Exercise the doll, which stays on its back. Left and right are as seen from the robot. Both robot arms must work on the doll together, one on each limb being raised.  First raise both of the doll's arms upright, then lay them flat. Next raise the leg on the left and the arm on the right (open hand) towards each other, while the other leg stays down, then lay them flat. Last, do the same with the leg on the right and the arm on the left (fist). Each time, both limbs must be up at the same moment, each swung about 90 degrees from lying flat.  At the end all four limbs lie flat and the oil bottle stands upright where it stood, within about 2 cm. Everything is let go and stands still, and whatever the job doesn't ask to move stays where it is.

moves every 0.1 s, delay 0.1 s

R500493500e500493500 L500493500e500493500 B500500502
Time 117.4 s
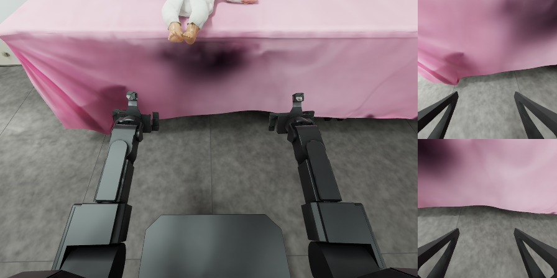C560 R574630351508553584599489498099e579608233 L438629352490551585599515503099e432608234

R499485501e500486501 L498486500e499485500
R500479501e500479501 L498479500e499479500
R499473501e500473501 L498473500e499473500
R499469501e500469501 L498469500e499469500
R499465501e500465501 L498465500e499465500
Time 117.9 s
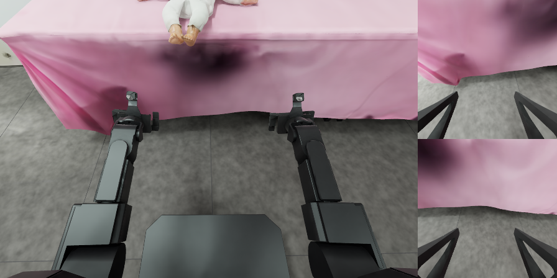C560 R574630351508553584599489498099e579608233 L438628352490552585599515503099e432607234

R499462501e500461501 L499461500e500461500
R499457502e500457501 L499458501e500457500
R500456502e500453500 L499458501e500453500
R501456502e499449500 L498458501e500449499
R502456502e499445500 L497457501e501446499
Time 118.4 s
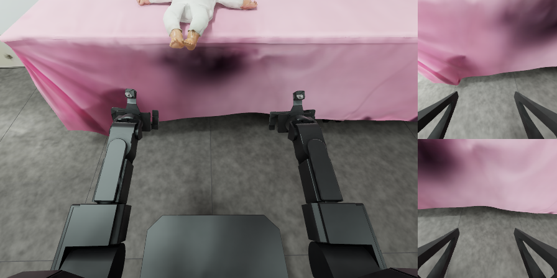C560 R573628355507555583599489498099e580608238 L438625355489553584599515504099e432607237

R501456502e498442499 L497456502e503442499
R502458502e497440499 L497458502e504440499
R502464503e496443499 L498464503e505444499
R502470503e495447499 L498470503e506447499
R502475503e495450499 L498475503e506450499
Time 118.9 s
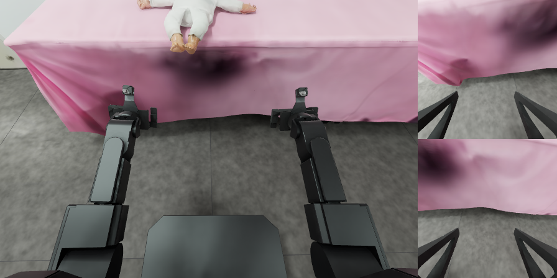C560 R575623352508554584599489498099e581606235 L439621352489552585599515503099e432606235

R502478502e495453499 L498477502e506453499
R502479501e495456499 L498481501e506456499
R502483501e495459499 L497481501e505459499
R501484501e495462499 L498482501e505462499
R501483500e495465499 L499482501e505465499
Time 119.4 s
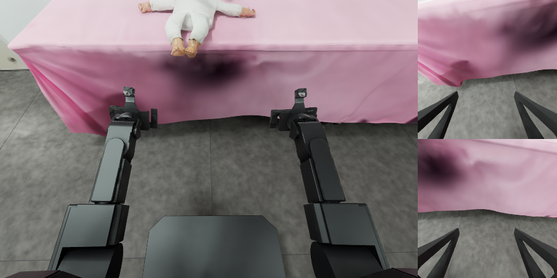C560 R574625348507553585599489499099e581607231 L437624348489552585599515504099e432607230

R501482500e495467499 L500482500e505468499
R501482500e496470499 L501482500e505471499
R499483500e496473499 L500482500e504473499
R497483500e496476499 L500484500e502476499
R498483500e496479499 L499483500e501479499
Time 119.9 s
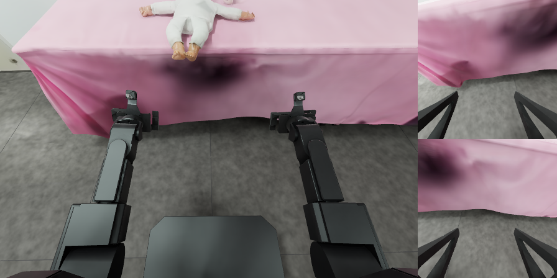C561 R574628349509553584599488497099e578607231 L437627351491552585599515502099e430606233

R499484500e498482499 L500484500e501481499
R500486499e499484499 L500486500e501484499
R499489500e500487499 L500488500e501487499
R499491500e500490500 L500492500e501490499
R499494500 L500495500
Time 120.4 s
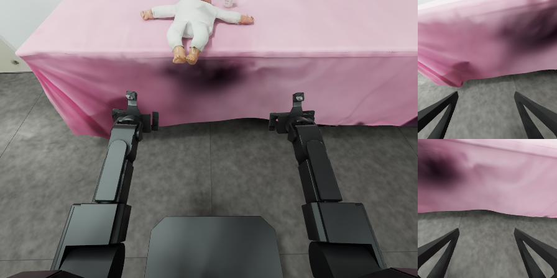C560 R574627353507553584599488499099e580606236 L437626352489552585599515504099e433605234

R499497500 L501497500
R499497500 L500498500
R499498500
R499497500
R499497500
R499497501
hold
R500488499500496499500 L501487501500506501500
R500477497499491498500 L502476502499512501500
R502458497499483496500 L498458504499520503500
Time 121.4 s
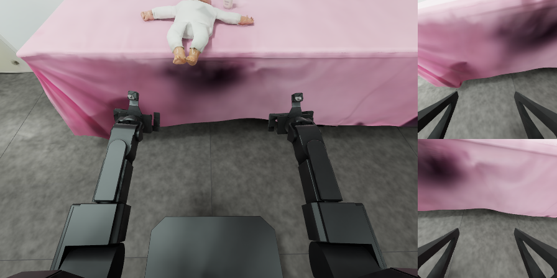C560 R572628353503556583599489503099e582605236 L439626352494554584599514498099e431604235

R506445496499477494500 L496447507500527505500
R506443497500475492500 L495444510501529506500
R503443502501474493500 L498451508500529506500
R499449502500474494500 L501459506498529506500
R501454501499474492500 L500465505497529506500
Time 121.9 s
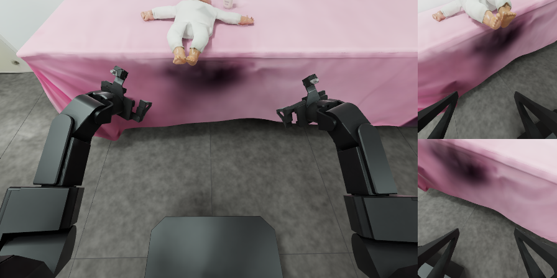C560 R570609349472562574588486545099e602596240 L442604353533556576585517450099e409592243

R501458499498474493500 L497468506497528506500
R502460500497475493500 L496470506496528506500
R503464501496476493500 L498471506495527505500
R502466501496476493500 L497470508495527505500
R501463501496477493500 L499469507495527505500
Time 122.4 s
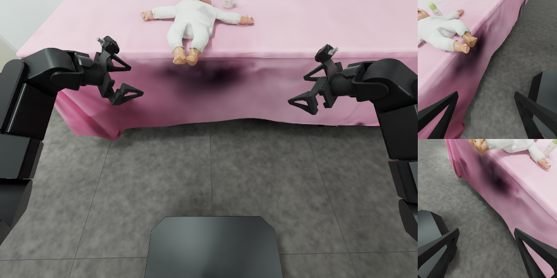C560 R566588346446568550554483582099e619578255 L446587353564562545543519412099e395571263

R501461500496477493500 L498467508495526505500
R500462500497480493500 L499468508496522505500
R501466501497484494500 L499470509495518505500
R501476500497489496500e514450519 L500478505496513504500
R503483502498495496500e513456512 L499484507497507504500
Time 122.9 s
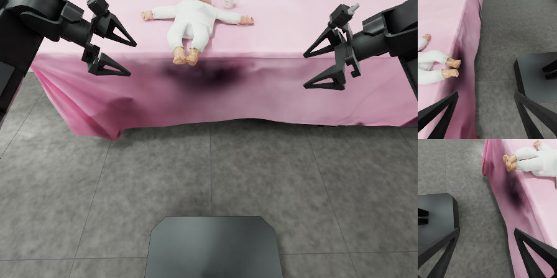C560 R561570344436573522517485597099e626558271 L450570355573567510499516401099e394546284

R510493501498499495500 L496493501498503503500
R507496501 L488497501499499504500
R504500501 L492500499
R504500501 L494501499
R504499501 L494502499
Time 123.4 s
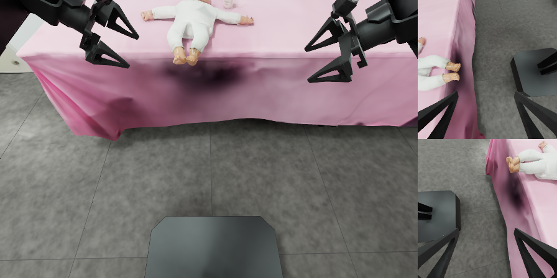C560 R562567344438576519513486598099e628548274 L451567356571570505493515401099e394532289

R504499501 L494502499
R503498501 L495500500
R504498501 L497500500
R503497501
R502498500
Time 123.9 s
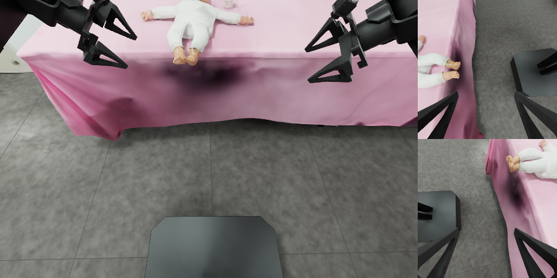C560 R562567344438576519514487598099e628548274 L450567356571570506494514401099e394532289

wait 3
B505501500
B510502500
B515503500
B518503500
B520504500
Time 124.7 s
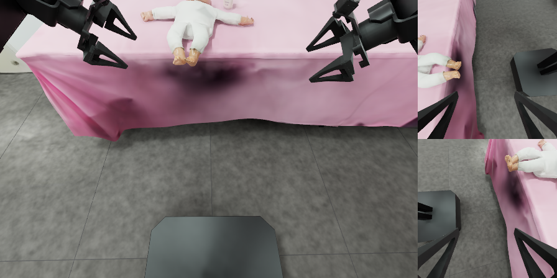C560 R561566343438576520515487598099e626546272 L448566355571570505493514401099e391530288

B520504500
B520504500
B520505500
B520505500
B520505500
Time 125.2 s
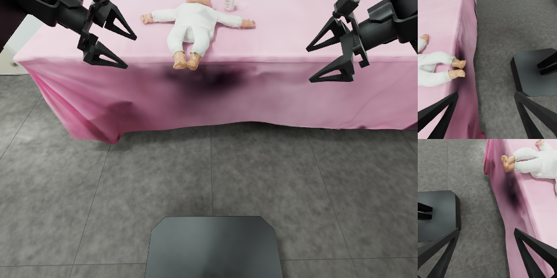C561 R568569343438576519514487598099e634550273 L455569354571570506494514401099e399534287

B520505500
B520504500
B520504500
B520504500
B520505500
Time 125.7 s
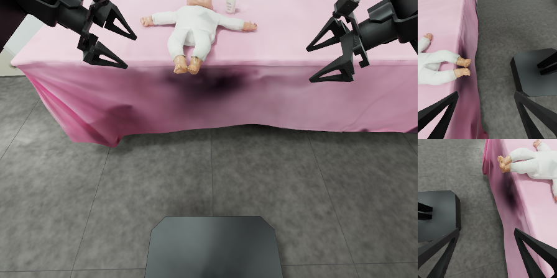C560 R563567344438576519514487598099e629548274 L450568355571570506494514401099e394532288

B521505500
B521505500
B521505500
B520504500
B520504500
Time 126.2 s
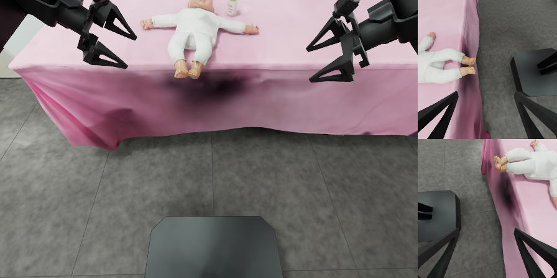C561 R564571347438576520515487598099e629551276 L450571359571570505493514401099e394535292

B520504500
B520505500
B520505500
B520505500
B520505500
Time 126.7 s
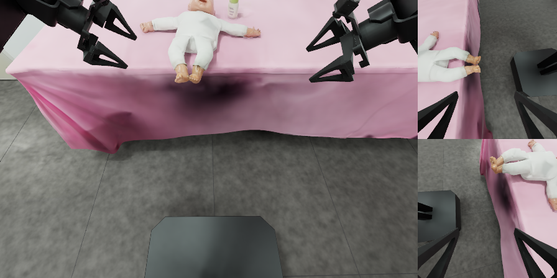C560 R562568342438576520515487598099e628549272 L449568355571570505493514401099e393533288

B520504500
B520504500
B520504500
B520505500
B520505500
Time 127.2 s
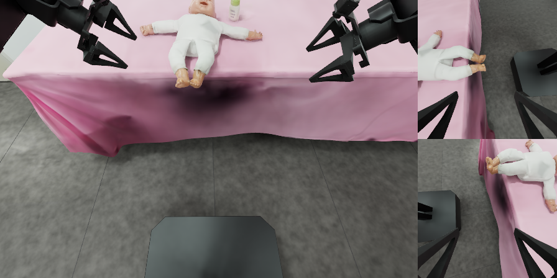C560 R560568347438576519514487598099e626549276 L447568358571570506494514401099e391533291

B520505500
B521505500
B521504500
B521504500
B520504500
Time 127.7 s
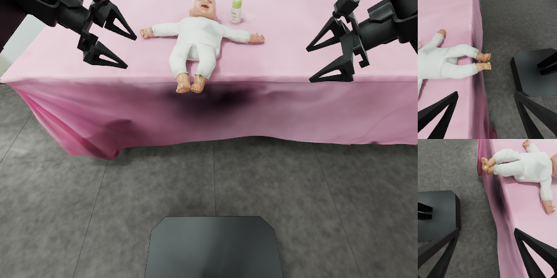C560 R562569344438576519514487598099e628550274 L449570355571570506494514401099e394534288

B520505500
B520505500
B520505500
B520505500
B520504500
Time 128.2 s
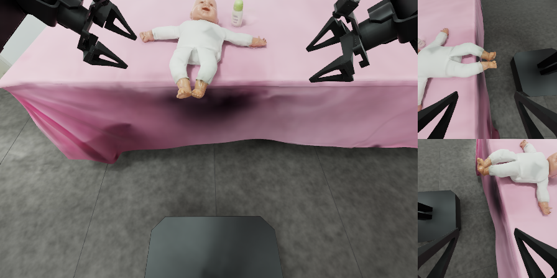C560 R564569344438576520515487598099e629549273 L451569356571570505493514401099e395533289

B520504500
B520504500
B520505500
B520505500
B520505500
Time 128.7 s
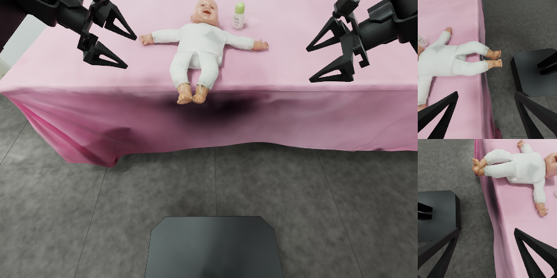C561 R560566342438576520515487598099e625547271 L447566354571570505493514401099e391531287

B520505500
B520504500
B521504500
B521504500
B521505500
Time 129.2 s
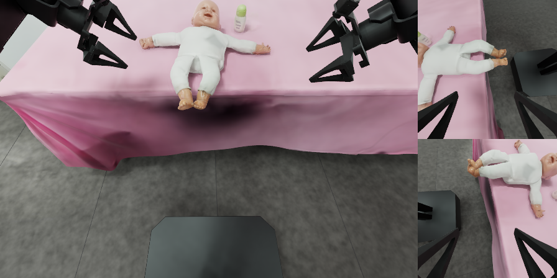C560 R563570348438576520515487598099e628551277 L450571361571570505493514401099e393535294

B520505500
B520505500
B520505500
B520504500
B520504500
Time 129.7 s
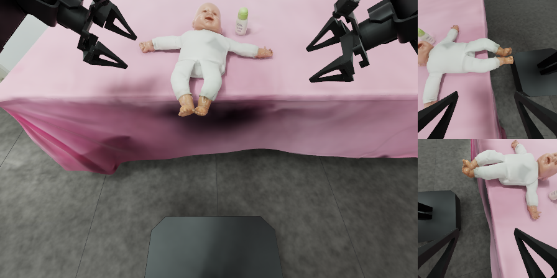C560 R564565343438576520515487598099e629545273 L451565355571570505493514401099e395530288

B520504500
B520505500
B520505500
B520505500
B520505500
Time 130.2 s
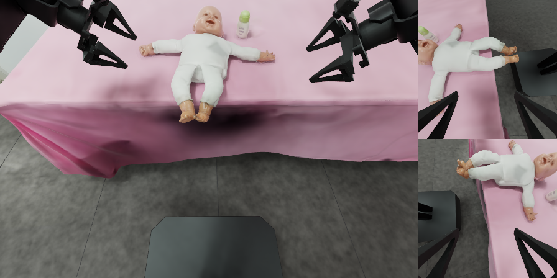C560 R564567340438576520515487598099e629548270 L450567352571570505494514401099e394532285

B520504500
B520504500
B520504500
B521505500
B521505500
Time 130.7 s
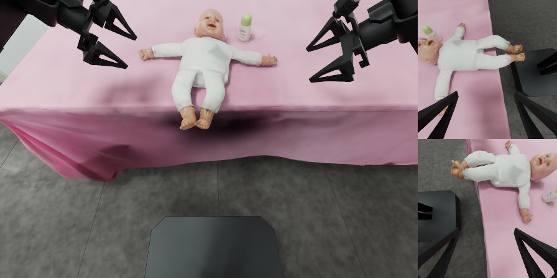C560 R564569343438576520515487598099e629550272 L451569355571570505493514401099e395534288

B521505500
B520505500
B520504500
B520504500
B520504500
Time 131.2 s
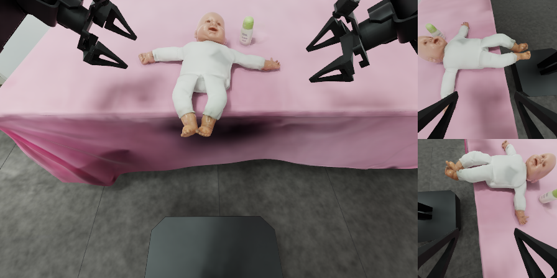C560 R565570345438576520515487598099e631551274 L452570356571570505493514401099e396535289

B520505500
B520505500
B520505500
B520505500
B520504500
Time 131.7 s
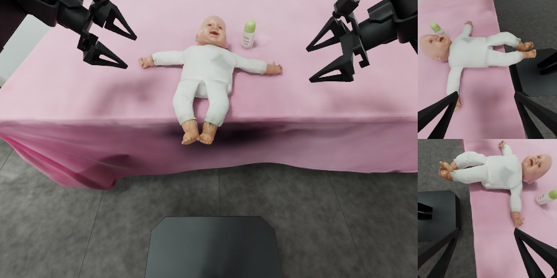C561 R565571342438576520516487598099e630552271 L452571355571570505493514401099e395536289

B520504500
B520504500
B520505500
B520505500
B521505500
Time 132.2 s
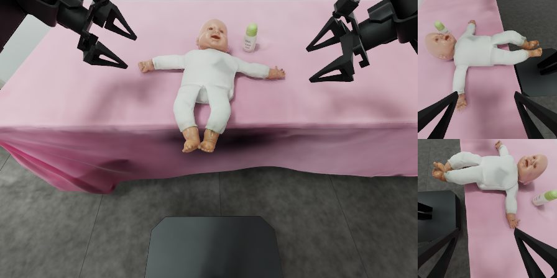C560 R563569348438576520515487598099e628550277 L449569360571570505493514401099e393534294

B521505500
B521504500
B520504500
B520504500
B520505500
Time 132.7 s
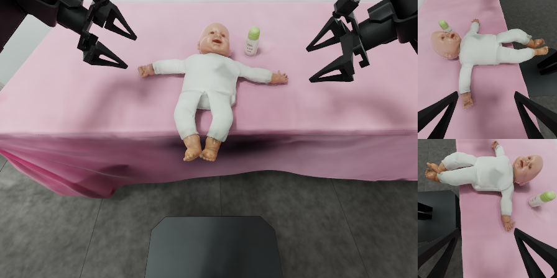C560 R563568344438576520515487598099e628548273 L450568356571570505493514401099e393533290

B520505500
B520505500
B520505500
B520504500
B520504500
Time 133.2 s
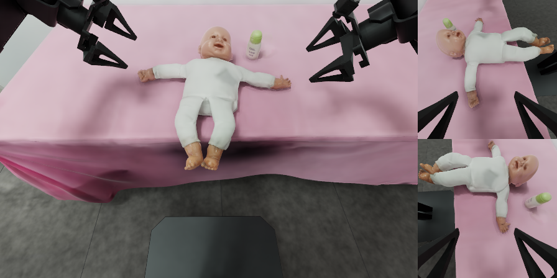C561 R564570342438576520514487598099e630551272 L451570354571570505494514401099e395535287

B520504500
B520505500
B520505500
B520505500
B521505500
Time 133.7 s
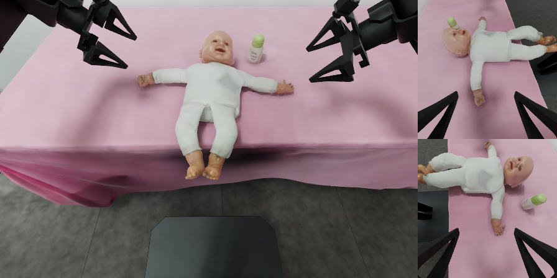C560 R562567343438576520516487598099e626548271 L449568356571570505492514401099e392532289

B521504500
B521504500
B520504500
B520505500
B520505500
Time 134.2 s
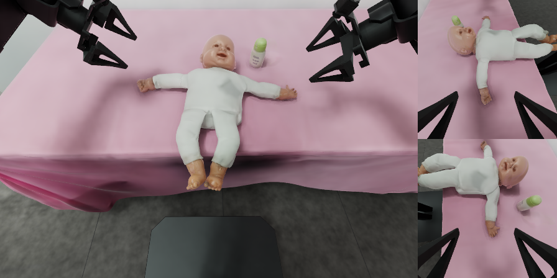C560 R562566344438576520516487598099e626547273 L448566357571570505493514401099e392531290

B520505500
B520505500
B515504500
B510503500
B506502500
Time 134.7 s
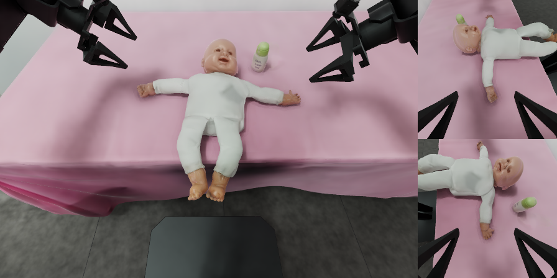C560 R560568345438576519514487598099e626549274 L447568356571570506494514401099e392533288

hold
hold
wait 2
R501510500 L499510499500499500495
R502521500 L499521498500499499495
R502538500499501500493 L503537496500498498491
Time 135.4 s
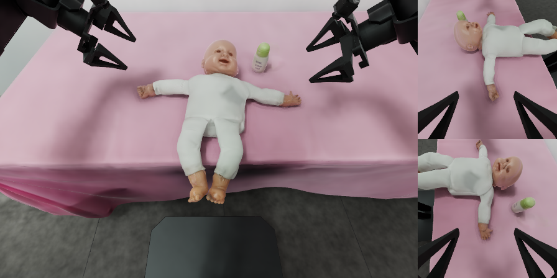C560 R562571341439576521514485598099e626552270 L447574353570571506495514401096e392537286

R499551500498501501493 L509542496501498498494
R493546500497501503500 L517535496501499497500
R491536502497501503500e488521498 L520526498500499496500e505516497
R493521504e492511501 L514513502e500498501
R494515503 L509509499
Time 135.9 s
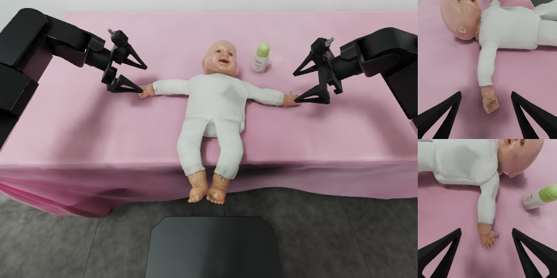C560 R561590342439576521515485598092e622563268 L451593352573568509500513401088e394553282

R494512501 L502501502
R494509499 L503497502
R497505500 L502495502e496486502
R499503500 L502495502e495486502
R498503500 L497494500
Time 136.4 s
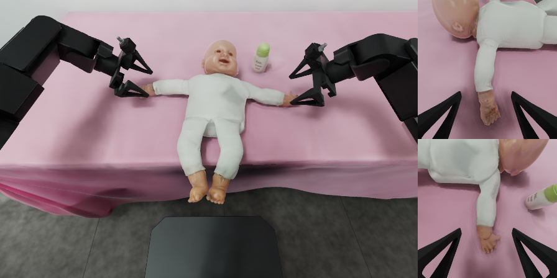C560 R560593342439576521515486598092e621565268 L453598351572569507499511401088e395551283

R498503500 L497489505
R498503500 L499491504
R499503500 L500496501
L499498500
hold
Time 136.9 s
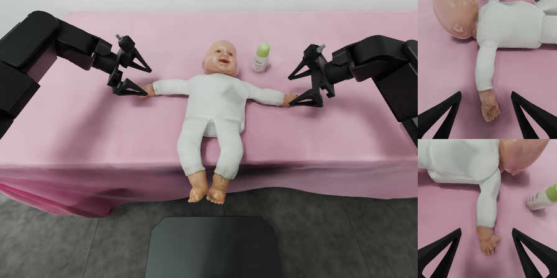C560 R560593342439576520515486598092e620565268 L452595352572569509499514401088e394550283

hold
hold
hold
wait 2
R493506501 L508505501
R486514504500501500500 L516512502
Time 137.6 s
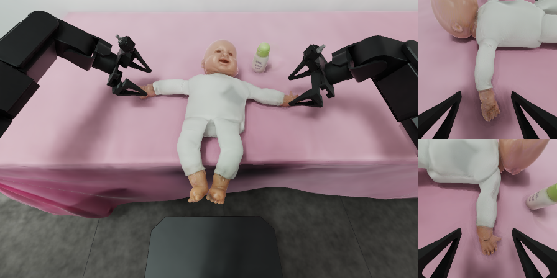C560 R560594343439577521516486598092e619567269 L452595353571569510500514401088e395550284

R478520504 L524519501
R477522504 L530525499e514505511
R484516504500500501482 L526526496498502499485e512503509
R489510504500500501482 L516522493497502501485
R495505503500501500487e499497503 L511510499499501500489
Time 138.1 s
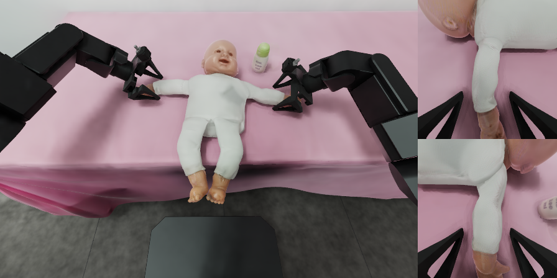C560 R551604345439576521516486598078e613573270 L460602354571569510499515401077e397550286

R497502502e502494502 L511507499
R502502499 L508506498
R504497501 L505505498
R504496501 L503505498
R505497501 L504505498
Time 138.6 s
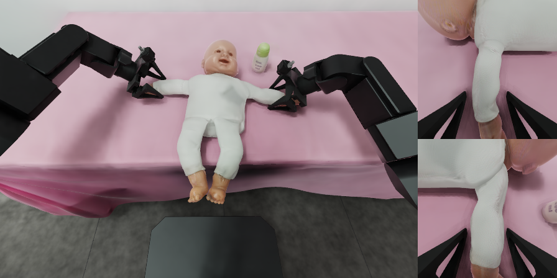C560 R548605345437575521517487598071e612574271 L462602354572569510499515401071e399551287

R504497500 L504505498
R504497500 L503505498
R504498500 L503505498
R504498500 L501504498
R505498500 L500503498
R504498500
R503498500
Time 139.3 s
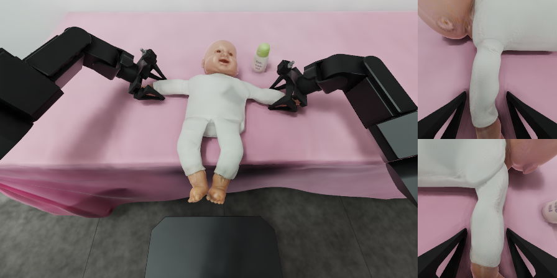C560 R549605345438576521517486598071e612573271 L463604354572569509498514401070e399552287

hold
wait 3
R500499500500500500492 L501499500500500500492
R500499500500500500492 L500499500500500500492
R499498501500500500484 L501499500500500500484
R498498501500500501484 L500499500500500500484
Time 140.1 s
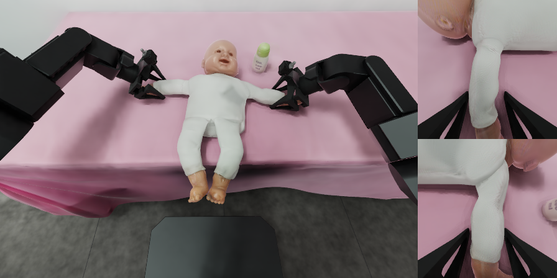C560 R550605345439577521516486598060e613573271 L463604354572569509498514401060e399552287

R498498501500500501484 L500499500500500500484
R498498501500500501484 L500499500500500500484
R498498501500500501484 L500499500500500500484
R498498501500500501484 L500499500500500500484
R498498501500500501492 L500498500500500500484
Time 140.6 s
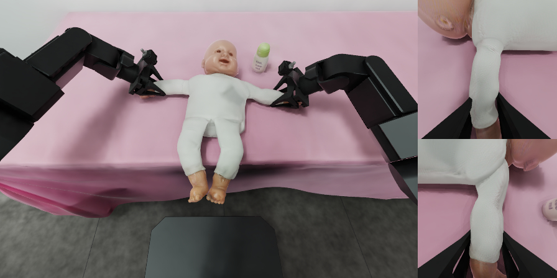C560 R550605345439577521516486598045e613573271 L463604354572569509498514401035e399552287

R498498501500500501492 L500498500500500500492
R499498501500500500492 L500498500500500500492
R500495501499500497490 L499496500500500503492
R501492500499500493490 L498493500500500507490
R500487499497499486490 L497486501501500515490
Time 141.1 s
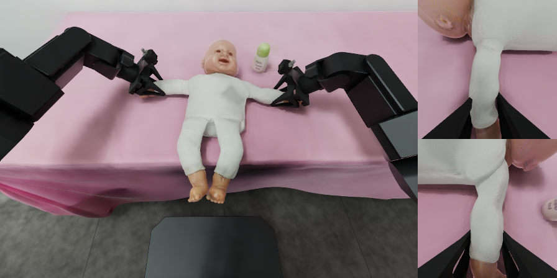C560 R550604346442579520517487598045e612570273 L463604354569572509499513401034e400550288

R502484497495499480490 L496481501502501520490
R501481498495496475490 L497476503503504525490
R499479499494494473490 L499473503503504528490e507457520
R497480506496487474490e489445541 L501473509504511527490e518454526
R494481513498482477490e480441543 L502474512504517524490
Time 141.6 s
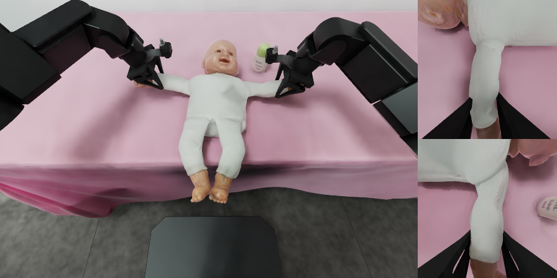C560 R551596346474596510508492599045e611557284 L462597354538592507490512401034e403541293

R495482519499479478490 L508477519505518520490
R492484521500478481490 L508479520506519518490
R489486521501478483490 L510481518506519516490
R489487519503477483490 L512482517507519514490e531471516
R486488517504476484490 L514481515508520511490e525462513
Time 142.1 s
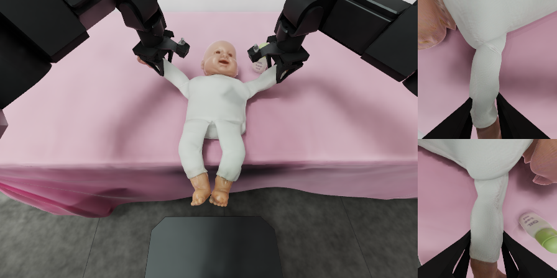C560 R549589353505600506466496594045e598533302 L466590360508599508452510413034e418529305

R482487516505476485490e463472518 L513478512510523514490
R482488513507475486490e468456514 L518479508510525513490
R483488510508475486490 L520480506511525512490
R481487504510472485490 L521480502513526512490
R475491497509471487490 L517482499513525512490e512461498
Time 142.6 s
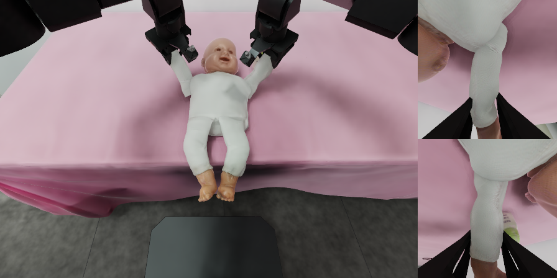C560 R544584362524594524432499573045e583517309 L473585366493597524422510439034e429513309

R473491493511471488490e488479502 L515483496513524510490e506465496
R473493490512472488490e488474501 L513484494515523511490
R477493485514473487490 L514487490518522510490
R477494483517474487490 L513486485518522508490
R480496481516480490490 L508488482517516507490
